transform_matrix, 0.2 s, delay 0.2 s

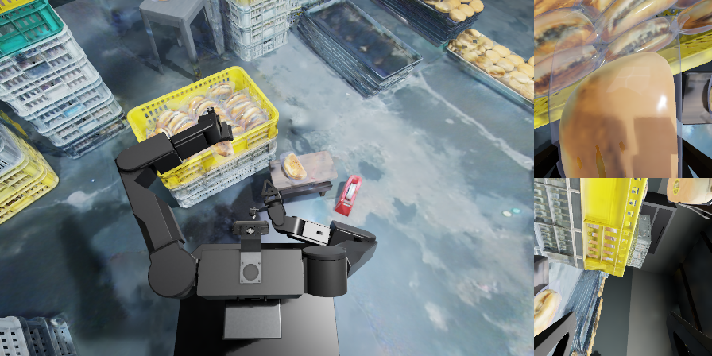R 383 -54 399, 97 25 -4, -1 19 98, 75. L 550 144 487, 20 -5 -98, 18 -98 9, 79. Camera -126 -44 1445, 46 0 -89, -1 -100 0
right matrix: -0.251 -0.009 0.968 0.383 0.950 0.191 0.248 -0.054 -0.188 0.981 -0.039 0.399; gripper: 0.075
left matrix: 0.962 0.181 0.205 0.550 0.195 -0.979 -0.050 0.144 0.191 0.088 -0.978 0.487; gripper: 0.079

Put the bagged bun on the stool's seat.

right matrix: -0.251 -0.008 0.968 0.382 0.950 0.191 0.248 -0.054 -0.187 0.982 -0.040 0.399; gripper: 0.076
left matrix: 0.974 0.113 0.196 0.535 0.134 -0.986 -0.099 0.090 0.182 0.123 -0.976 0.466; gripper: 0.077
